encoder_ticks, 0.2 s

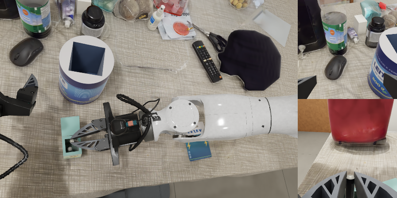R joints -33 -62 -22 -94 49 -13 11, 240 174 112, -10 94 -32, 99 11 0, 9. L joints 115 -82 -125 -134 10 50 -57, 360 306 220, 78 -22 -59, -27 -96 0, 90. Camera 148 204 704, 30 -34 -89, -10 -94 32
1678,1344,1794,980,2601,1900,2175,9,3361,1110,621,521,2160,2616,1396,90

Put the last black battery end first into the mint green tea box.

1649,1332,1801,997,2593,1867,2154,0,3361,1110,621,521,2160,2616,1396,90
